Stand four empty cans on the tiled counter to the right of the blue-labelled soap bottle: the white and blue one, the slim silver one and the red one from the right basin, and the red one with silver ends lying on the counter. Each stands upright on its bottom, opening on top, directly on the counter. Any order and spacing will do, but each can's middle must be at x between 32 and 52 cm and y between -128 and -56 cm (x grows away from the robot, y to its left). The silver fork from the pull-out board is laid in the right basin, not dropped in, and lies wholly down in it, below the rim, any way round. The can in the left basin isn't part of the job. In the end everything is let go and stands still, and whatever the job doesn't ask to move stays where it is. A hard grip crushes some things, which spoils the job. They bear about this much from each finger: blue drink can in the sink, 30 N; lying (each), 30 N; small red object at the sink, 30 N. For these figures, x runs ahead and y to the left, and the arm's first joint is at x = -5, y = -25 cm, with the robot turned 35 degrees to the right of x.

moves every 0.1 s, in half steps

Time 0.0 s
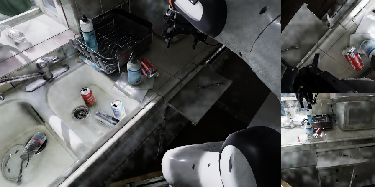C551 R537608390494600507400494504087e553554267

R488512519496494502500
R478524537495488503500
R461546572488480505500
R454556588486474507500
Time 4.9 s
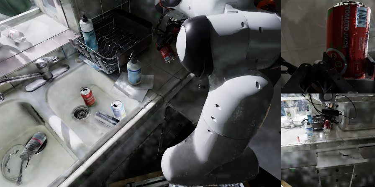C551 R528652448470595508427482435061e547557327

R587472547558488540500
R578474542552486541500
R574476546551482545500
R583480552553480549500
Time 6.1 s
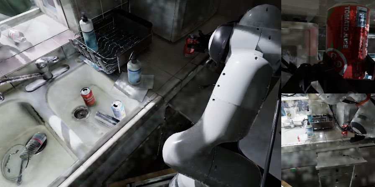C551 R566657469414524544454500411061e574577349

R499512501
R499504501
R500498500
hold
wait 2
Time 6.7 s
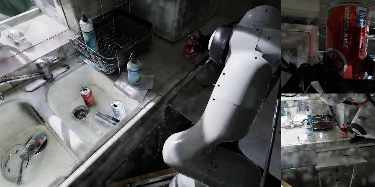C551 R566658469414524544454500411061e575578350

R499498501500500500526
R500498500500500500526
R500500500500500500523
R500500500500500500514
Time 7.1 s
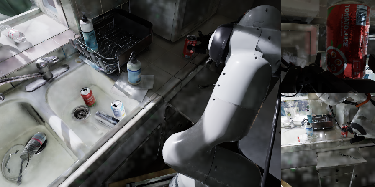C551 R566658469414524544454500411085e575578349

R519496490500500500506
R538490481
R564482466
R571480462
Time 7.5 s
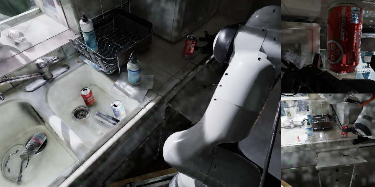C551 R576655464414524545454500411087e577577347

R565480459495492493500
R555480458490488484500
R549498453483476461460
R547520443478466443460
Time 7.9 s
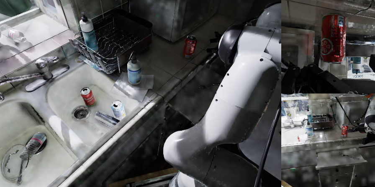C551 R588654454416544532465501406080e578576345

R539538444478460435460
R532544448482462433469
R531554447489462431479
R529556449494462431488
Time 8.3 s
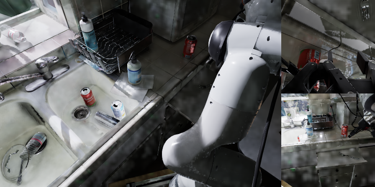C551 R595662444438578506491500400047e572573345

R527564449500462431500
R525570450504462429500
R523574453507466437500
R519574458511470445500
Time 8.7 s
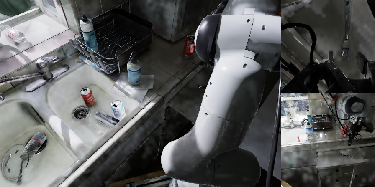C551 R600677434488599497522500402044e560564338

R517564472509482465500
R508552485506492481500
R507522498
R507506501
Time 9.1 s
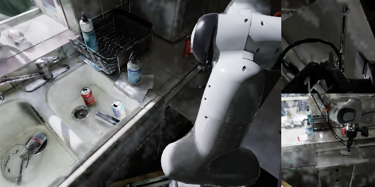C551 R602686431500600500528500404044e558562336

hold
hold
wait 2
R500520494500502500500
R501540490500504500500
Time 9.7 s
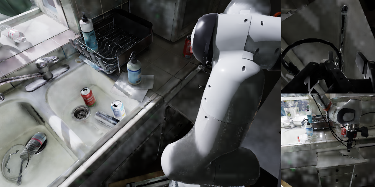C551 R602688430500600500527500404044e558563337

R501566493
R500572500500502500500
R499556504
R502536504
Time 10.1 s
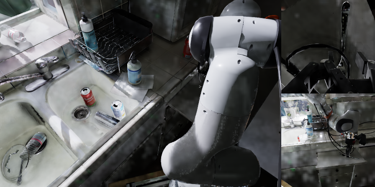C551 R602700429500600499525499403044e558567343

R502520504
R500520503
R500516503503500500460
R500508503501500501460
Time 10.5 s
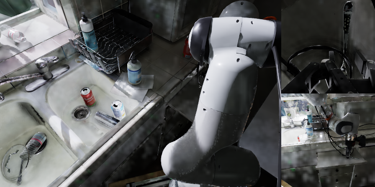C551 R602703430500600499525499403042e559568344

R500500500500500500460
R499500501500500500468
R499500501500500500478
R500500500500500500487
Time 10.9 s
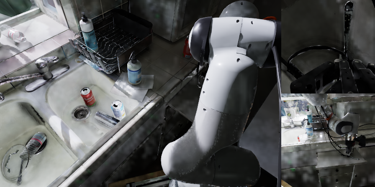C551 R602703430500600500525500403004e559568344

hold
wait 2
R494472495
R487442488
R476430476500500503496
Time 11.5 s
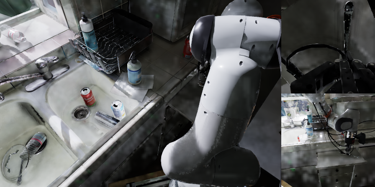C551 R600696429500600500526500403004e558565340

R471442469
R483478480
R494496495
R501504501
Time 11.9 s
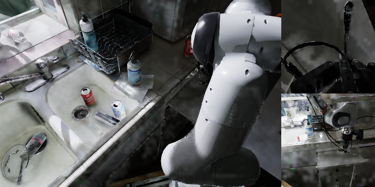C551 R597691425499600500526500403004e557561334

R503502503
hold
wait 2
R484482488499502501496
R467464474
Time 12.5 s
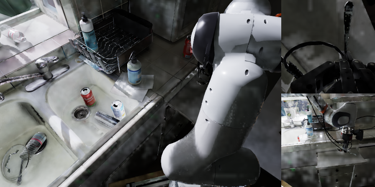C551 R595689425498600500525500403004e556560331

R436436449499502504496
R417426434500504506496
R399430430500506503496
R392440434501506501496
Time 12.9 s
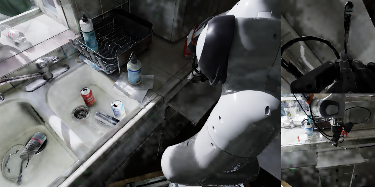C551 R577675413495600500521501402004e554552311

R384456441501510499496
R382462444501512499496
R378472448501514496496
R372478451502516494496
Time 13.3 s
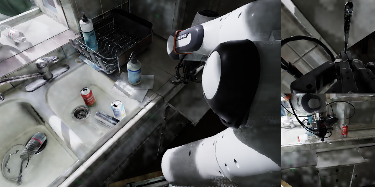C551 R551668402496600502512502401004e552550293

R374486453502516494496
R372488454502516494496
R374492455502516494496
R371494456501514493496
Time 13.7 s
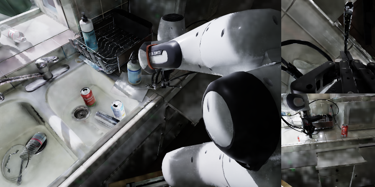C551 R523665393501600504501504400004e549550285

R371500456501514493496
R374500458501516493496
R372506464501516493496
R371512468498514493496
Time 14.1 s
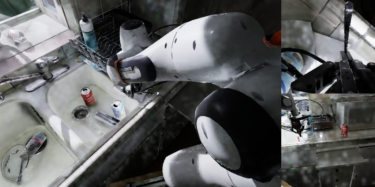C551 R499666385505600504491505400004e546550285

R370522476498514493496
R370526481498514493496
R374540485498514493496
R377550488497514495496
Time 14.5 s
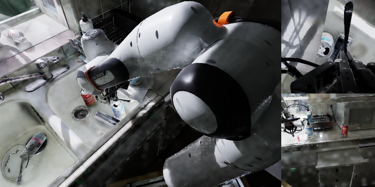C551 R468673379510599501480503402004e536551303

R388570484497516500496
R395582477499518504496
R413598469502520507496
R420604467502520507496
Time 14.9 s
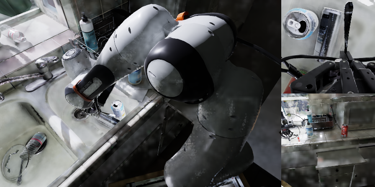C551 R448691373507600499466501406004e526558322

R433612467502520510496
R439616470502518510496
R455610476502514507496
R468602485502510504496
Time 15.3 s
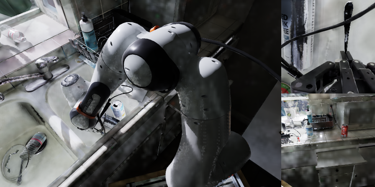C551 R436715366501600498455499411004e515569334

R486570501
R495544503
R499522504
R499518501
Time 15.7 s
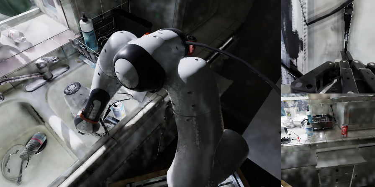C551 R435725366500600499454499411004e510575338

R499514501
R499504501
R499496501
hold
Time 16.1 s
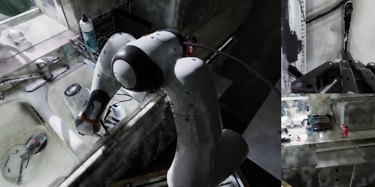C551 R435726366500600499454499411004e509576339

hold
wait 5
R500500500500500500540
R500500500500500500540
R500500500500500500538
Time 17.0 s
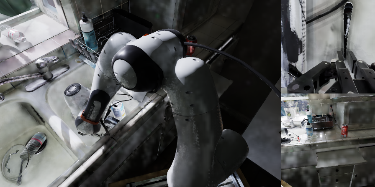C551 R435726366500600499454499411019e509575339

R500500500500500500529
R500480500500500500521
R500462500500500500512
R500434506501504501500
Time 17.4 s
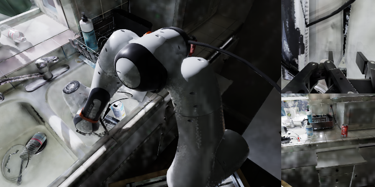C551 R435720367500600500453500412045e511572337

R498422511500508503500
R491418543505522510540
R486420570508536512540
R479430593512546516540
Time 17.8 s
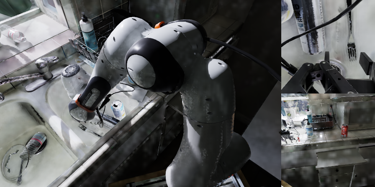C551 R433703378493600506436500423061e517566331

R472436598514552518531
R468448605519554517522
R470458610522554514514
R469478601522546509505
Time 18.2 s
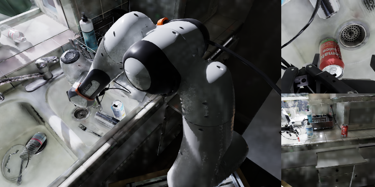C551 R428691400487596523411500454087e516566330

R472492590519540506500
R480512562510526504500
R486522541507512501500
R494518519
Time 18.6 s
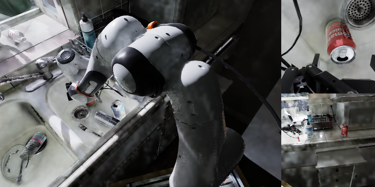C551 R424694411490594532405500469087e511570333

R493506507
hold
hold
hold
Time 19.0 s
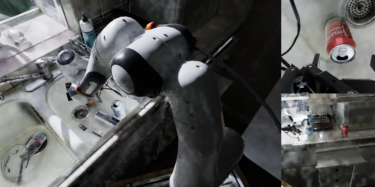C551 R424694412490594533405501470087e510571333

hold
hold
hold
R499528507
R497554516
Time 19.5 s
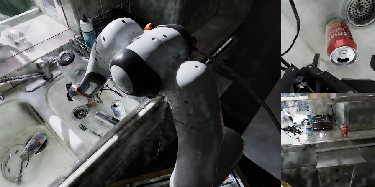C551 R424697412490594532405501470087e509573334

R492572525
R489568528
R491544522
R492530515
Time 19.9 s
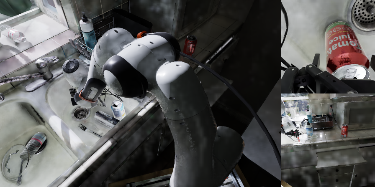C551 R423710417490594532405500469087e503581340

R496512507500500500475
R497504503499500501475
R499498501499500501477
R499498501500500500487
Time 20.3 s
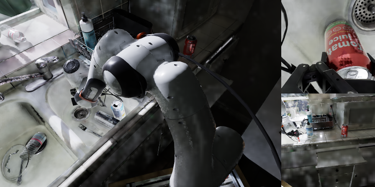C551 R423711417490594532405500470064e503582341

hold
hold
hold
R504476498
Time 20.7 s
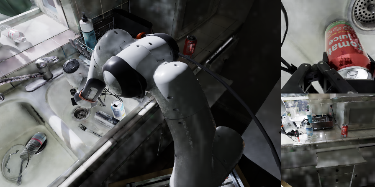C551 R422710417490594532405500470062e504581340

R507452495
R519416482499498501500
R526400470
R526418470
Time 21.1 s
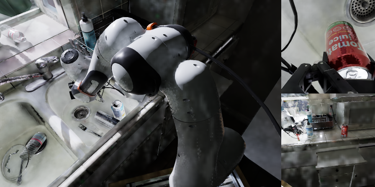C551 R426693414489594532405499469062e510572335

R520444475499498501500
R509482487
R505498497
hold
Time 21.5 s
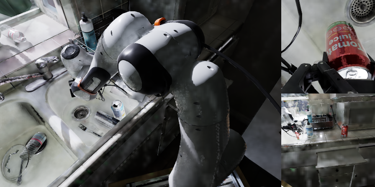C551 R428689412488594532405499468062e514567331

R497500497
hold
hold
R506474490
R517450481
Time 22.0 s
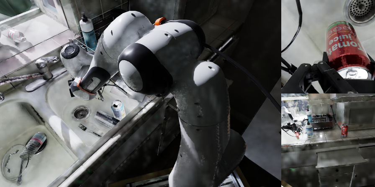C551 R428686411487594532405498468062e516565329

R540410463497496500500
R552392453496494502500
R568386448497494503500
R574394443499494501500
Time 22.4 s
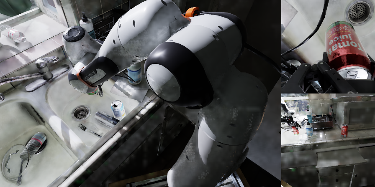C551 R439663403485594531407497465062e530555314

R590408443497492500500
R600416447496490499500
R616436453497490500500
R623450457499490499500
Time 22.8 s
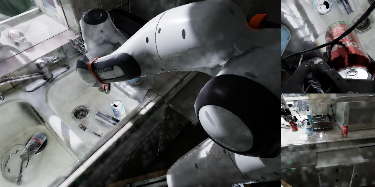C551 R461647393483594528409497458062e547550291

R633472468499488499500
R636478476497488497500
R639488497497486497500
R637492511498486496500
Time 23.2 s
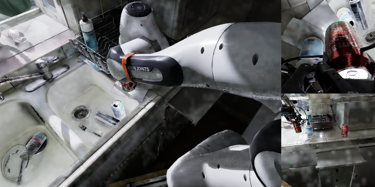C551 R489642390483595526413498450062e561553276

R627496543498486496500
R620498563498486496500
R601500591498486496500
R586502608498486496500
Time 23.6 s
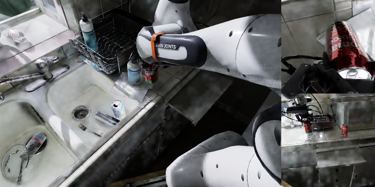C551 R513642405483596523419500441062e563553280

R563504625499486499500
R551504630500488503500
R540504634500488503500
R537506634501488501500
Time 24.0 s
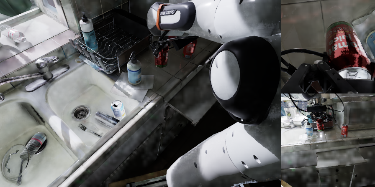C551 R525643432481596523425501434062e554551303

R533510638501488501500
R530512638502488504500
R528516637500488503500
R527518636500488503500
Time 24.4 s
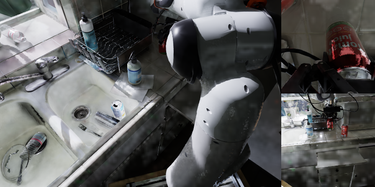C551 R531646460478595523430501428062e541557327

R521530606500492503500
R515540580500494503500
R505548537
R499548513
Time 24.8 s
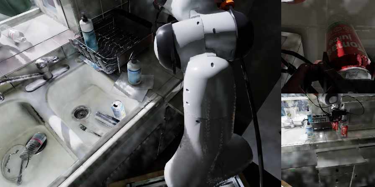C551 R534656474476595522433500426062e537567343

R497538497
R500528500
R501512501
R500506503
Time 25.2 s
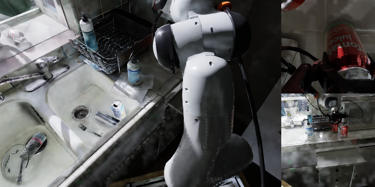C551 R534661474476595522433500426062e537568344

hold
hold
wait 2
R500500500500500500526
R500498500500500500526
